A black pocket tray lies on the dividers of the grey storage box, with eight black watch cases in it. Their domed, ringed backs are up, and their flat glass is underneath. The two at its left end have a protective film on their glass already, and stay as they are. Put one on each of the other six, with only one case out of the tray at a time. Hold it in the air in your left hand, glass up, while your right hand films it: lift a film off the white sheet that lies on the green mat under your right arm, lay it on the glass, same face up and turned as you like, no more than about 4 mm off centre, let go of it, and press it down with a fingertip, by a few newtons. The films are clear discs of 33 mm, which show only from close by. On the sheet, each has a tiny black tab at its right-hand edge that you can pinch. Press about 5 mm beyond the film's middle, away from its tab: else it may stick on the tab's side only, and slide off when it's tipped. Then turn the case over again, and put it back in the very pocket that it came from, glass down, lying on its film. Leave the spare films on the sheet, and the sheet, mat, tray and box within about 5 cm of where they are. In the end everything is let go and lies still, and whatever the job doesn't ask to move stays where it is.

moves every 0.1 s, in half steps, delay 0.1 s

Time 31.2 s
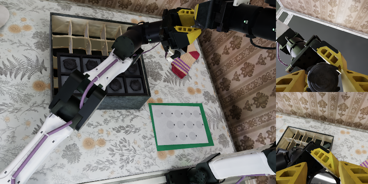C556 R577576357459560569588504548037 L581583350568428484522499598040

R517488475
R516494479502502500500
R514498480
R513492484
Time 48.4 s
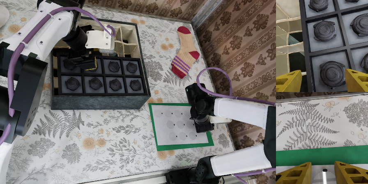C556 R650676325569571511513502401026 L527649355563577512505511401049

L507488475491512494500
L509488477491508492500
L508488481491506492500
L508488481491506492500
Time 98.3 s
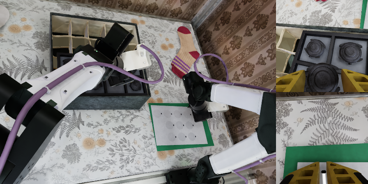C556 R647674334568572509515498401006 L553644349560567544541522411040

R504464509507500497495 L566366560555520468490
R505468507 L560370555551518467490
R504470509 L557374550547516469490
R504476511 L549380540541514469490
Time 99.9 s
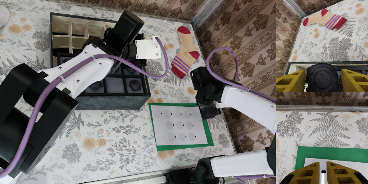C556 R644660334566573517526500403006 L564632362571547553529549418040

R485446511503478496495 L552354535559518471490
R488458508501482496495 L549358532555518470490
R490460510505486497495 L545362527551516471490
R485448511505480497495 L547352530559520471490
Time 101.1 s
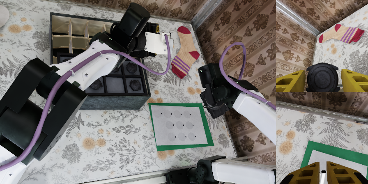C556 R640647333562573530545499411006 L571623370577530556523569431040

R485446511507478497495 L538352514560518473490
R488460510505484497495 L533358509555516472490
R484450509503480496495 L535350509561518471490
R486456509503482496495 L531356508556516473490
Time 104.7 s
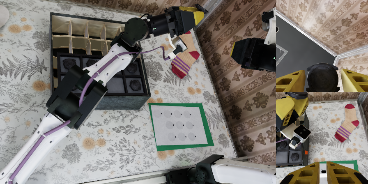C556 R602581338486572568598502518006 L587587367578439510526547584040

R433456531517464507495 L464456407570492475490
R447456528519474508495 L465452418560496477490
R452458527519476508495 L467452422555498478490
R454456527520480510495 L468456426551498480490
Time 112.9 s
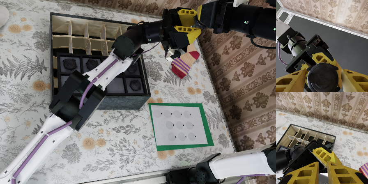C556 R576577357456560567585503553012 L581584350568429484522499598040

R505496497
R505496497
R505494497
R502486498504500503500
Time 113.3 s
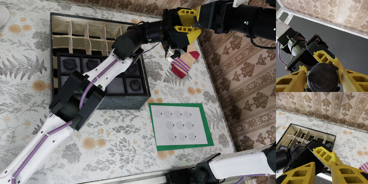C556 R576577357456561566585503553017 L581584350568429484522499598040

R502478500
R502476500505500503500
R504478501505502503500
R508494491502502502520
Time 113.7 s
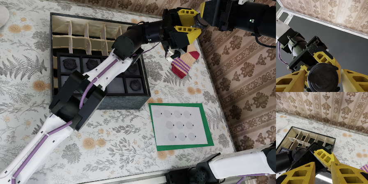C556 R576573356455558568585503553017 L581584350568429484522499598040

R513498484502502500520
R516500479502502500511
R517500477
R517504477
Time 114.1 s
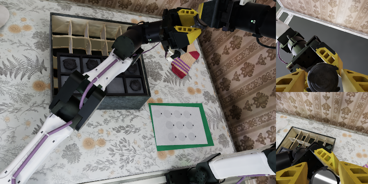C556 R577573355455558568585503553036 L581584350568429484522499598040

R514508480498500500500
R512516482
R511518484
R511516486
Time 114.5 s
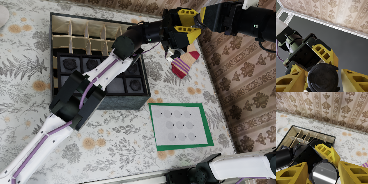C556 R578574353455559568585503553036 L581584350568429484522499598040

R510504490
R507498493
R507498493
R507498493
R507498493
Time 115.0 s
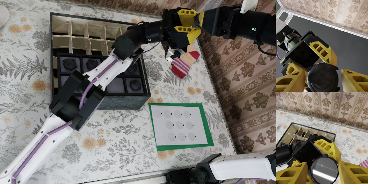C556 R578576352456560567585503553036 L581584350568429484522499598040

R505494495
R500494500
R497494504
R497498505
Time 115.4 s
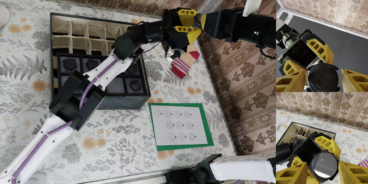C556 R579576351456559567585503553036 L581584350568429484522499598040

R497498504
hold
hold
hold
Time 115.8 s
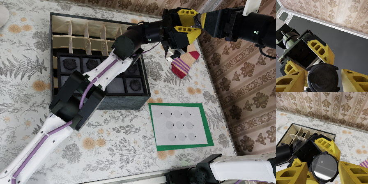C556 R579575351455558568585503553036 L581584350568429484522499598040

hold
R504508501496500497464
R506512499495500497464
R508516500495500497486
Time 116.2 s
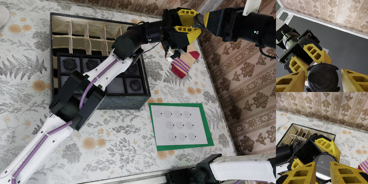C556 R579575351455558568585503553000 L581584350568429484522499598040

R506518499495500497500
R504520499493500496500
R503514496495498497500
R503512496
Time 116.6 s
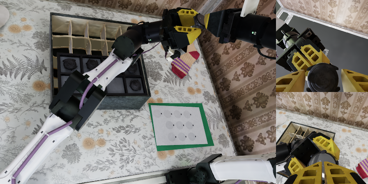C556 R579577352456560567585503553000 L581584350568429484522499598040

R503516496495498497500
R503518496495498497500
R503516495495498497500
R503518495493498496500
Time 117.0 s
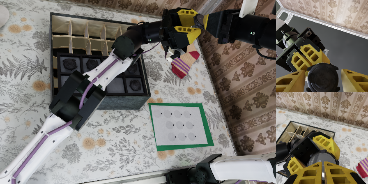C556 R579578352457560567585503552000 L581584351568429484522499598040

R503520495493498496500
R503524495491498496500
R503526495491498496500
R504528493489498496500
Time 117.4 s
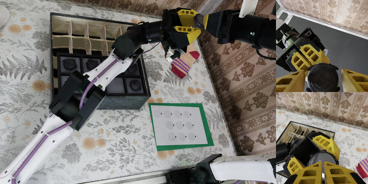C556 R580578352457560567585503552000 L581584351568429484522499598040

R504532493489498494500 L498498498
R502534492487498493500 L498498498
R502538492487498493500 L498498498
R504540493485498493500 L498498498
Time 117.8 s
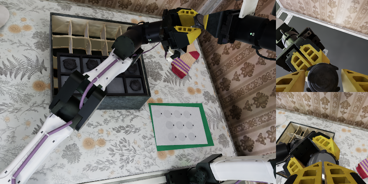C556 R580578352456559568585503552000 L581584351568429484522499598040

R504544493485498493500 L498496498
R500500500500500500500 L498498498
L498496498
L498496498
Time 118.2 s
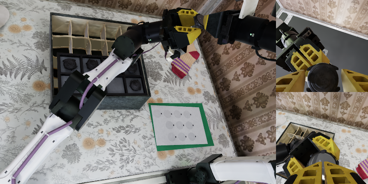C556 R580578352456559568585503552000 L581584351569429484522500598040

L496496497
R500488498 L498496498
R502474498 L498496498
R510458492498502500500 L500494502498502500490
R515456487495504497500 L503494507491504502490
R538482473489512494540 L508498522478506506490
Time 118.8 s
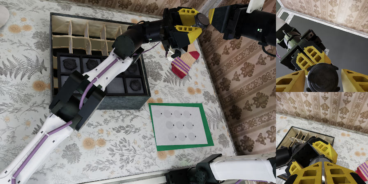C556 R580570352455555570585503552000 L580581349567428482522496597040

R558506465484522491540 L515506538465510511490
R574530458478530489529 L519496549454512515490
R583526451480536490506 L515474548450514515490
R591518445485538491500 L511460547446516514490
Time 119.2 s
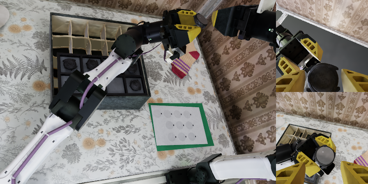C556 R586571348463561570589504545044 L583586355572431492526516595040

R591518443485540491500 L507456544445516511490
R588532448485540491500 L505466546441516511490
R582546457482540490500 L507478548438514512490
R577556462481542492500 L506488550438514512490
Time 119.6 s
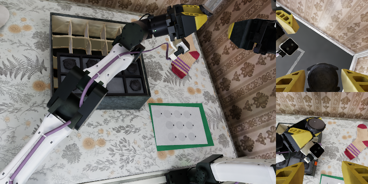C556 R595571341473563573595504532044 L585582360575434501531537588040

R572556465485542493500 L505490548438514512490
R566556466487542495500 L500492543439512510490
R564554468491542496500 L498496540439512510490
R559552471493544496500 L493496533439510508490
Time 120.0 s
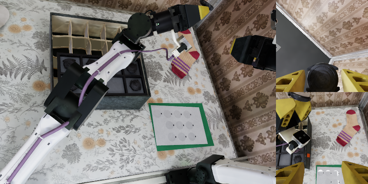C556 R604579336486568572599504515044 L587583367580442515532563571040

R554554474495544497500 L492494531442510507490
R549550479498542498500 L491500527440508504490
R549550481500542500500 L487502524440508504490
R546546485502544500500 L485508522440506504490
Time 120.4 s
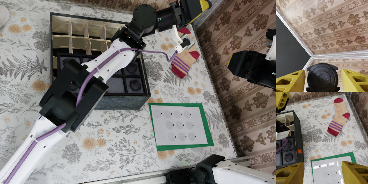C556 R610588332499571570600503498044 L588585371584452527531582548040

R544544486504544501500 L484508519440506502490
R541546488506542501500 L478510516442504503490
R543548488506544501500 L477514512440504502490
R541546488506544501500 L474518507441502500490
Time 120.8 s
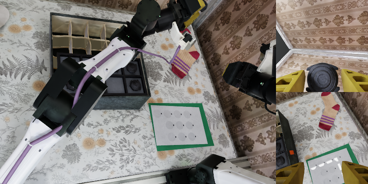C556 R614597329510572568598505481044 L588589374586465537529593522040

R539546487506544501500 L470518506441502500490
R539548487506544499500 L469520502443500499490
R541550488506544499500 L467522500443500499490
R541550488508544500500 L462526495443498499490
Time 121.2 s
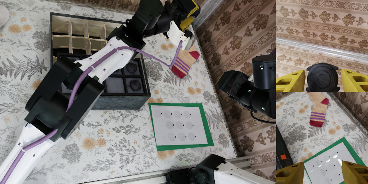C556 R618606327520573565593507464044 L587595375587479545526596494040

R540550485508542500500 L461526492443496499490
R538550485509542498500 L457528489443494499490
R538550485507542497500 L454526487444494497490
R537552487507542497500 L453530482444492497490
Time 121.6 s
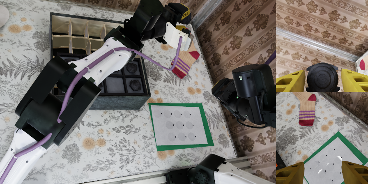C556 R621617325531573561584509446044 L583603374586498551524590464040

R538552485507542497500 L451534480444492497490
R538554485507542495500 L448536473444490497490
R538552483507540495500 L449538471445488497490
R538554483505540495500 L445538467445488497490
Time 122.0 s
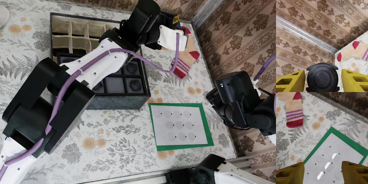C556 R625627323539574555572512432044 L578612370583515554525577441040

R538556483505540493500 L446538465445486497490
R538558485504540493500 L443540458445484497490
R538560483504540493500 L442542456445484497490
R538560483502540492500 L441544449447482498490
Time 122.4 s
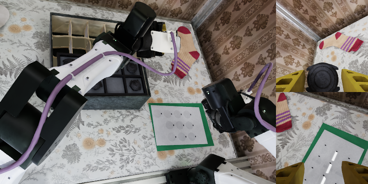C556 R627637321545575549559516421044 L572621365577532554529559424040

R540562482502540490500 L439544449447482498490
R540564482502540490500 L438546445447480498490
R541566480502538490500 L438546443447480498490
R536542485502528490500 L453528458462484496490
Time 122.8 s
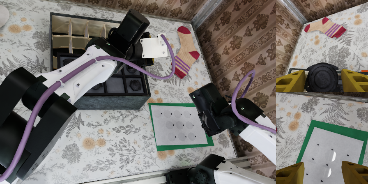C556 R629648319551576541546517413044 L565629358572546552534541416040

R534542484502528490500 L454528456464484499490
R534548484502528490500 L451532451462482498490
R533544480496524489500 L456528454468484498490
R533548478496524489500 L453528452466484497490
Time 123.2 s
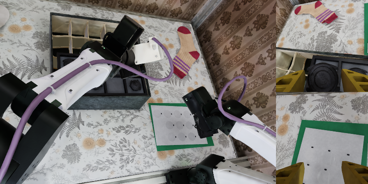C556 R632658318555576534532518407044 L558636350565560547541524412040

R530548482496522489500 L454528454468484498490
R531548478496520491500 L455528452468484498490
R529542479494516491500 L463530462474486499490
R522532482494512491500 L471530472478490500490
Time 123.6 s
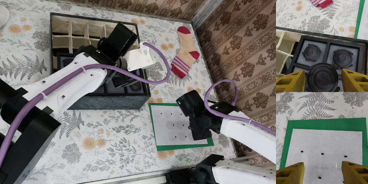C556 R633664318558576530525519405044 L554641345561567543547514413040

R520528482492510490500 L478528479482492498490
R521524478492508490500 L481524482484494497490
R523520476490506490500 L483524484486494497490
R524518474490506490500 L484522487488496498490
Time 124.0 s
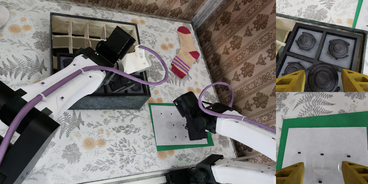C556 R633669318558576530521522405044 L551645342557572540550508414040

R524518474488506487500 L486522487488496498490
R524518472486506487500 L486524487489496496490
R524516472486506487500 L486528487488496498490
R524510472486504487500 L488526489489498496490
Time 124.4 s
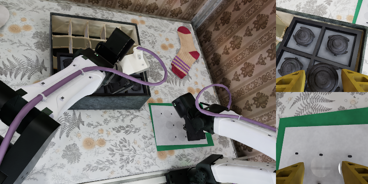C556 R633672318558576529519522404044 L550647341556574538551506414040

R524506472486504487500 L489518492491498496490
R524504472486504487500 L491516492493498495490
R524504470486504487500 L491516492493498495490
R524502470484502487500 L491516494493498495490
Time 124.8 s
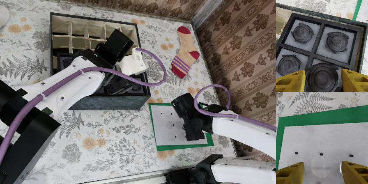C556 R633672319558576530519523405044 L550648340555574538551506414040

R527502469484502487500 L493512496495500495490
R524500470486502487500 L496506497497500495490
R522498474486502489500 L502500498497502493490
R516496481490500490500 L509496498499504494490
